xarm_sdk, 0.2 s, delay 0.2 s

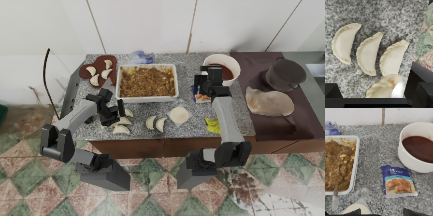R 339 -296 234, 75 3 -66, 2 -100 -2, 73. L 230 239 84, 7 -20 -98, -98 -21 -2, 38. Camera -199 -46 992, 49 -3 -87, -4 -100 2
right.set_servo_cartesian([338.8, -296.2, 234.5, -178.3, -48.8, -0.3])
right.set_gripper_position(841)
left.set_servo_cartesian([230.3, 238.8, 83.8, -178.5, -12.0, -78.3])
left.set_gripper_position(440)

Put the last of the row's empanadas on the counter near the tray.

right.set_servo_cartesian([338.8, -296.2, 234.4, -178.3, -48.8, -0.3])
left.set_servo_cartesian([264.7, 117.7, 78.5, -179.1, -16.6, -40.8])
left.set_gripper_position(412)
